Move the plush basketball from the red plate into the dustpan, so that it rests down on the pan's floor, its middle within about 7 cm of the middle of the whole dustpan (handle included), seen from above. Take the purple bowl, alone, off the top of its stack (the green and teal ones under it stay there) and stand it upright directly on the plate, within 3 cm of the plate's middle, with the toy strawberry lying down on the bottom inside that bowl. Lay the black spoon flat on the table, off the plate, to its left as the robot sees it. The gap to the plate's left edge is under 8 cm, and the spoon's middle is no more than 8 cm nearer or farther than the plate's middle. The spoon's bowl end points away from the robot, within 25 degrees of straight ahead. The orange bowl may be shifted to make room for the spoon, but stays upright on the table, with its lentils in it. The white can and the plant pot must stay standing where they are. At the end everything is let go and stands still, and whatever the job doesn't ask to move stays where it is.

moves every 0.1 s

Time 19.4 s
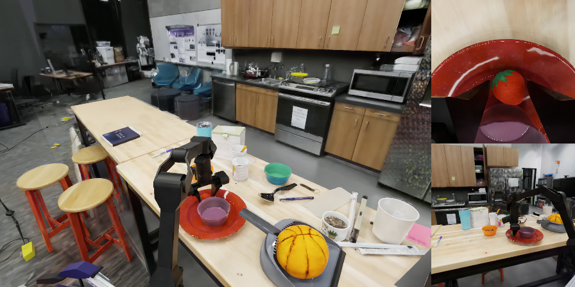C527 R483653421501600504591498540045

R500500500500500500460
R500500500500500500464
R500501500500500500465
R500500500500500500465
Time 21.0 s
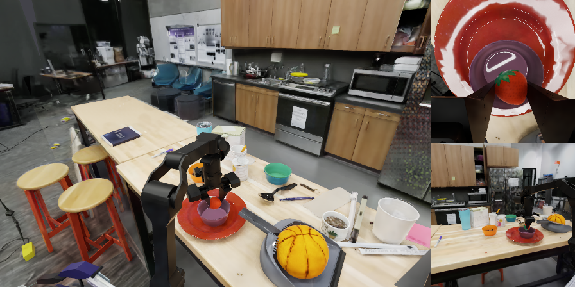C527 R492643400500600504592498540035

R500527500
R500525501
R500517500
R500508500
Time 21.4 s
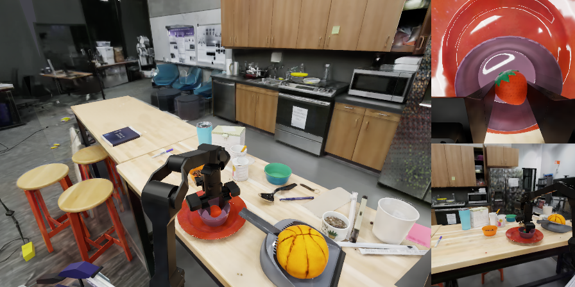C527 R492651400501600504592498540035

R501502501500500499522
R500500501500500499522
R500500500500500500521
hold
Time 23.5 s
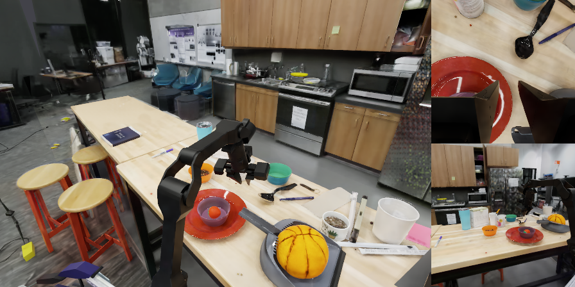C527 R522628412524594523587489453027

R534499512509529498500
R535500513509528498500
R539505517510528498500
R543510520510528498500
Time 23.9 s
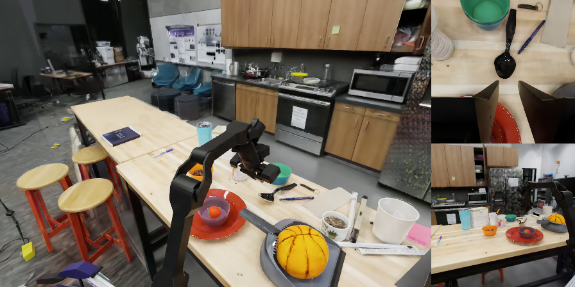C527 R537629418537590522562494422027

R543519526508521498500
R541525531507515498500
R530524527504507498500
R521522521502503499500
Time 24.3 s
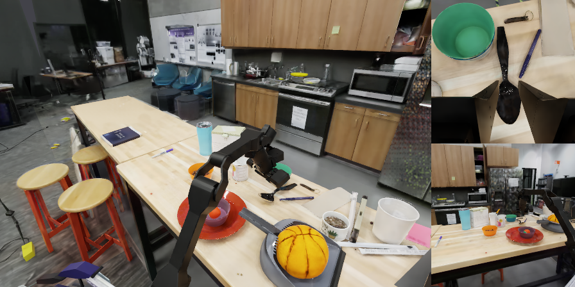C527 R551639428543588521546499411027

R511511511
R503503503
hold
hold
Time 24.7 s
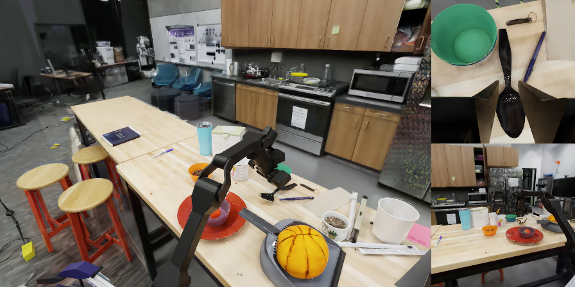C527 R553641430543587522546499411027

hold
hold
R504510502
R508520503498499501500
R510524504
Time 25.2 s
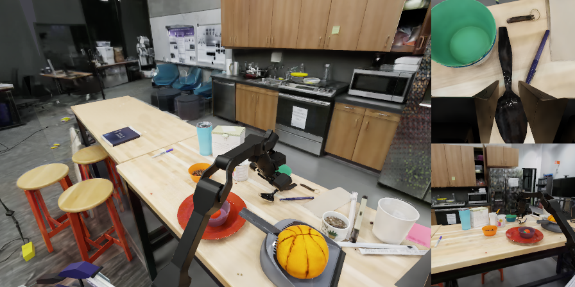C527 R555646431543588521546499411027

R510522504
R510519505
R509518505
R505510503500500500474
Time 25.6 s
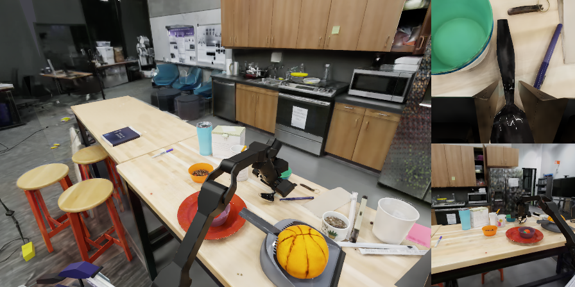C527 R558654432542588521547498411021

R503503501500500500474
R501499500500500500486
R500500499499500500488
R500499500500500500488
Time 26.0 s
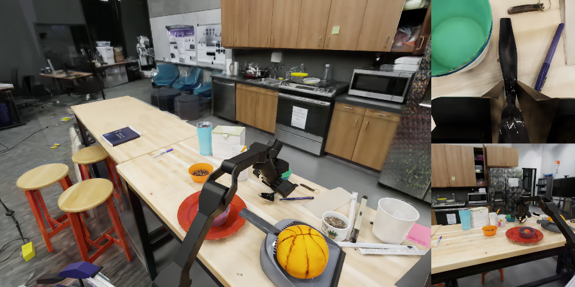C527 R558654432542588520547498412013

R501500500500500500488
hold
hold
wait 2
R500489495501499499490
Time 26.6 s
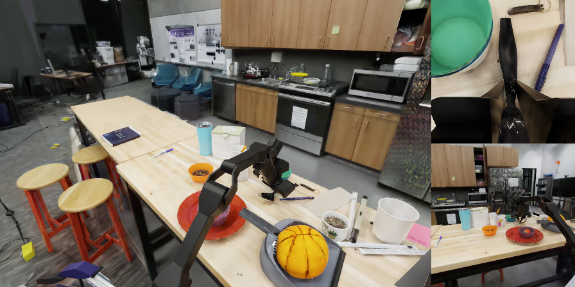C527 R558654432542588521547498412013

R501479488502499498490
R500470480501490497490
R498466476499482497490
R494466474497474498490
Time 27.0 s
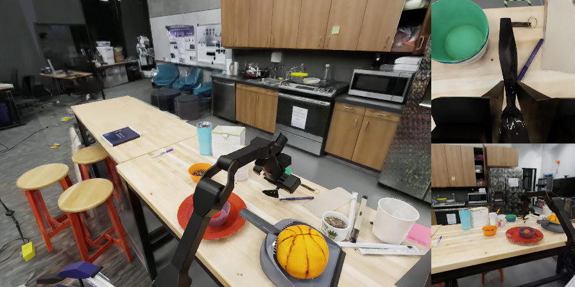C527 R558644426542587527558498418013

R492464473497470498490
R483470478496468499490
R475476484496468499490
R464484494497469498490
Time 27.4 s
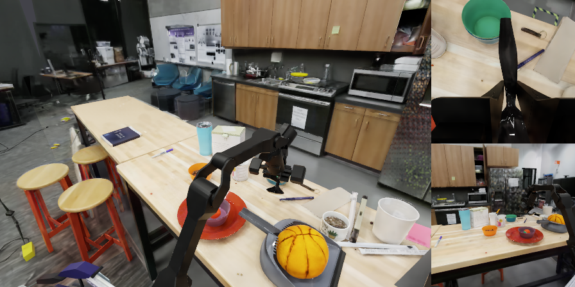C527 R551630417527588540589494454013

R458491498498469498490
R452497504498468498490
R448500508498468498490
R448501509498468498490
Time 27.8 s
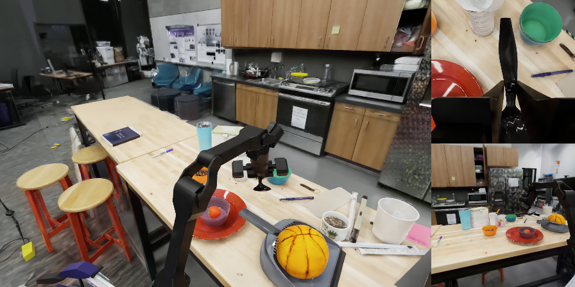C527 R532628419509588547600491496013

R448501508498468498490
R447500508498468498490
R447500508498468498490
R446502509499468498490
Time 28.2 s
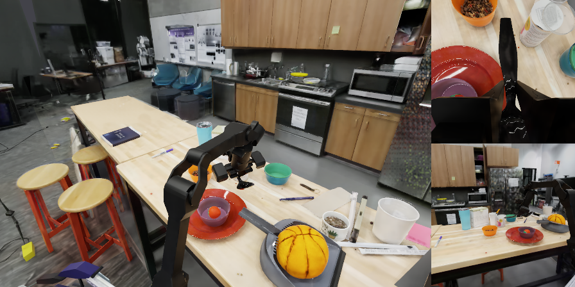C527 R510627422490589545591490540013

R446504509499468498490
R445508509499469497490
R445512509499469497490
R446517509499468497490
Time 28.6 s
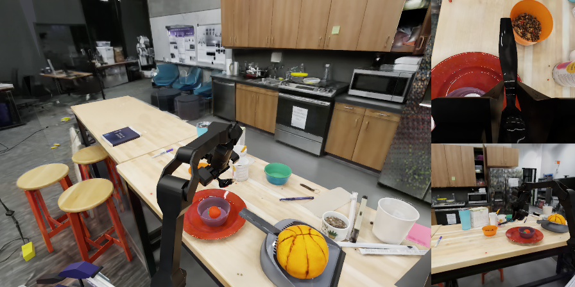C527 R489631426475590537565487575013

R446518510500468496490
R447522510500468496490
R447523510500469496490
R449524509500469497490
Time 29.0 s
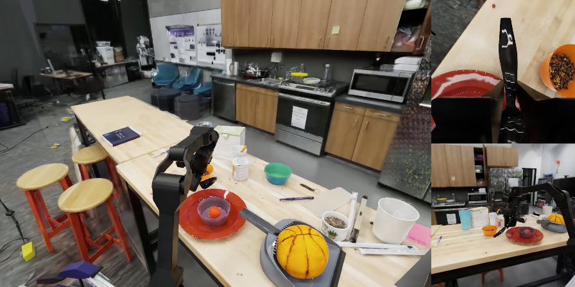C527 R467639430466591524526485595013

R450523508500468497490
R461519506501469497490
R469514503501468498490
R483510500502470499490
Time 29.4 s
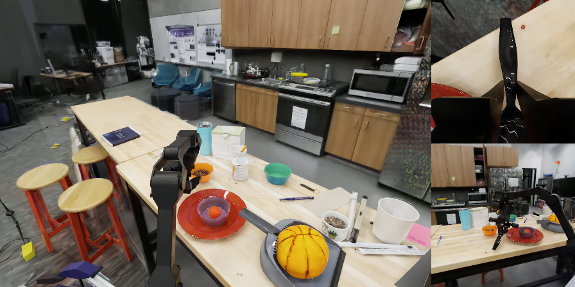C527 R453646432461592509482483597013

R491507497502471500490
R496507496502472501490
R499507496501473501490
R499512496498481501490
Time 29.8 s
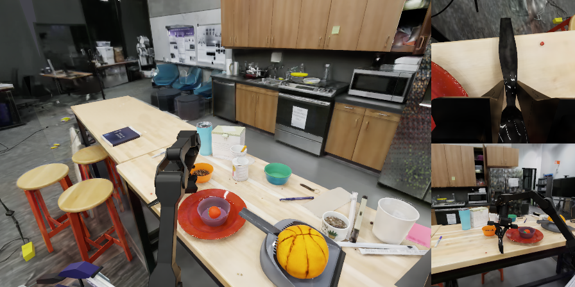C527 R451649430458591495448481583013

R500515498496490502490
R500510498497498501490
R500503500
hold
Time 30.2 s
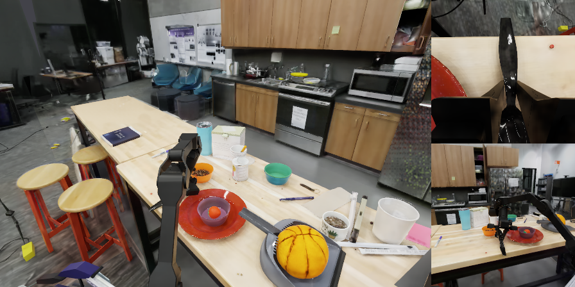C527 R451652430457590490445482581013

hold
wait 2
R506502505499501499490
R511503510500502498490
R508503507500502499527
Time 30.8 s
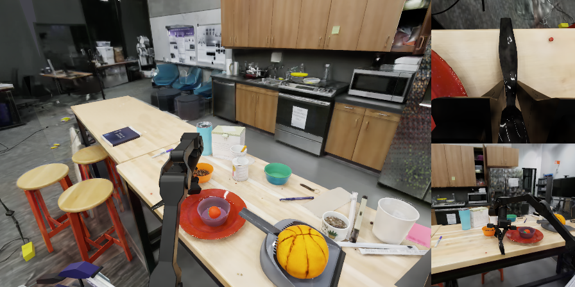C527 R453653432458590491446483582014

R503501502500501499527
R500501500500500500524
hold
hold
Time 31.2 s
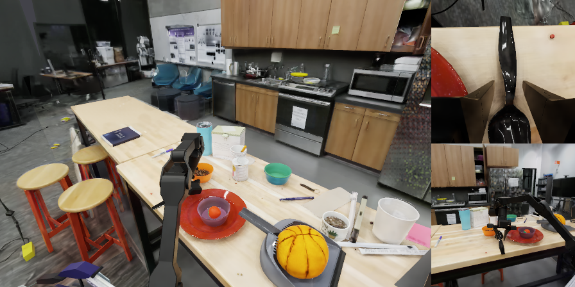C527 R454653432458591491446483583039

hold
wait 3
R500486500504500500500
R500472501509500499500
R501457501513500495500
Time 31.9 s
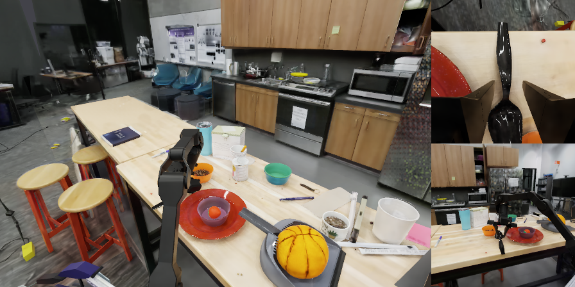C527 R454646433460591498446478581039

R501450499515501492500
R500453500514501491500
R501460500512501491500
R500479501506500495500
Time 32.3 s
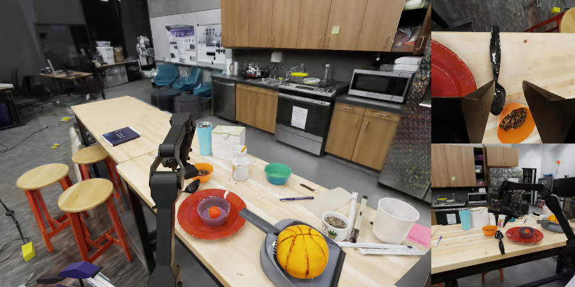C527 R454629433470594515443470577039

R501493500
R500500499
hold
hold
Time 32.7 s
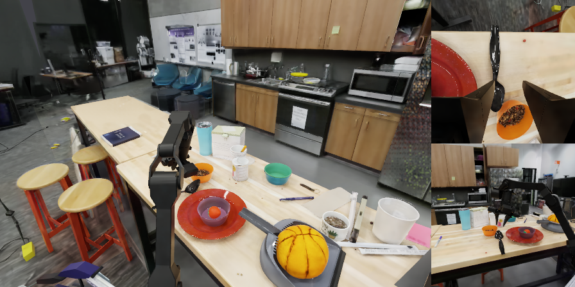C527 R454628433471595515443470577039

hold
hold
hold
hold
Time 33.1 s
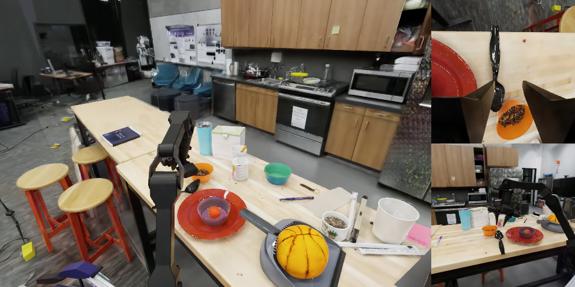C527 R454628433471595515443470577039

hold
hold
hold
hold
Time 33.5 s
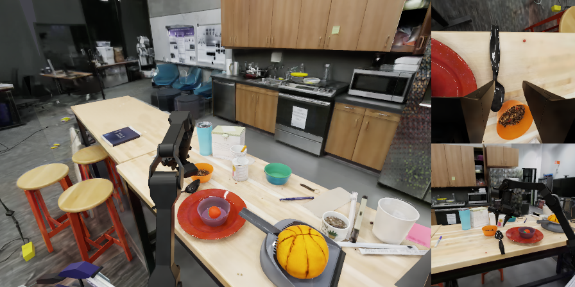C527 R454628433471595515443470577039

hold
hold
hold
hold
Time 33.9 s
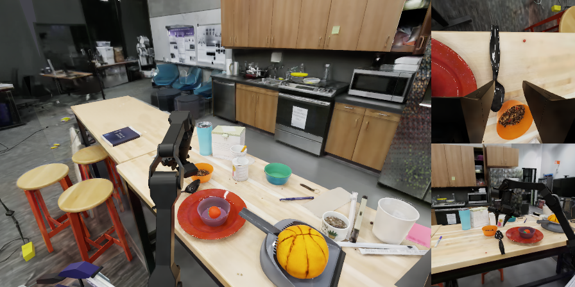C527 R454628433471595515443470577039

done
